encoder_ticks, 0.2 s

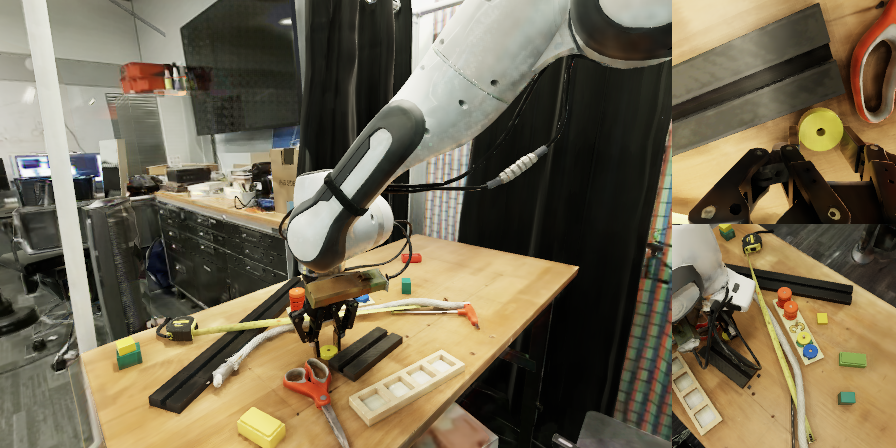R joints 26 21 -16 -119 7 139 23, 582 99 12, 0 -1 -100, 32 95 -1, 35. Camera 130 478 406, 71 -66 -24, -69 -73 -4
2339,2288,1865,698,2132,3631,2310,35

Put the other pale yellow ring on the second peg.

2340,2257,1862,693,2127,3610,2309,16
